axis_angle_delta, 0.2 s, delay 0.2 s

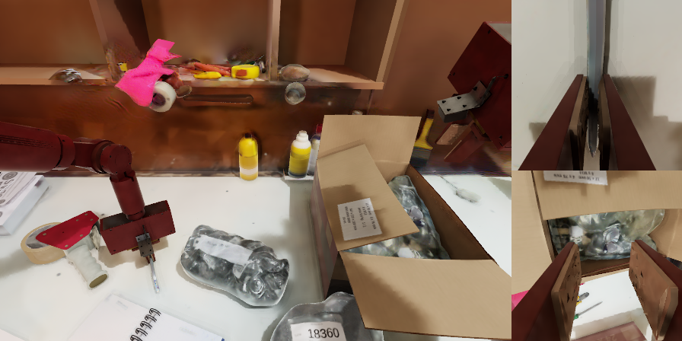R 492 -294 374, 35 -2 -94, 93 -8 35, 27. L 575 261 20, 0 0 -100, -47 88 0, 5. Base. Camera 170 -2 535, 84 0 -54, 0 -100 1

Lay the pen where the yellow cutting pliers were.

right position: 0.0 0.0 0.0; rotation: 0.14 0.00 0.99 0.1; gripper: 2.6
left position: 0.0 0.0 -0.6; gripper: 0.0
